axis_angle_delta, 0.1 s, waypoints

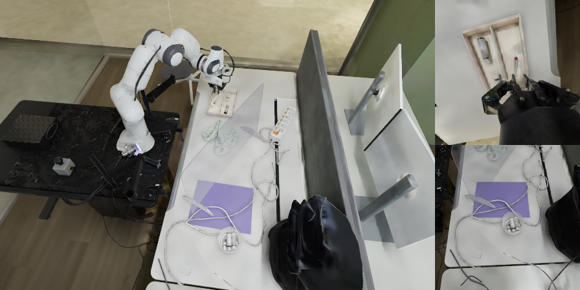R -491 399 82, 1 0 -100, -30 -95 0, 28. Camera 823 548 1266, -58 -6 -81, -11 99 0

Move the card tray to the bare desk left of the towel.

position: 0.9 -0.1 -2.3; rotation: 0.02 0.98 0.21 0.7; gripper: 2.8
